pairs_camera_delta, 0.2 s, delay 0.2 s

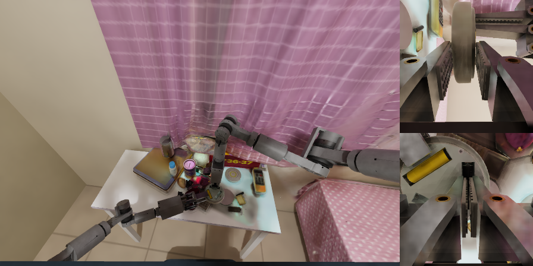R 68 239 734, -1 73 68, 18 -67 72, 2. L 20 284 722, 95 -21 25, 1 -74 -67, 21. Base. Camera 825, 0 -73 -68

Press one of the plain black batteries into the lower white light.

R: position x=+5 y=-8 z=-10 rotation rx=-0.1 ry=+0.7 rz=+0.1 grip=+40 | L: position x=+3 y=-6 z=-5 rotation rx=+0.5 ry=+0.8 rz=-0.5 grip=-21 | base forward=+0 left=+0 turn_left=+0.0
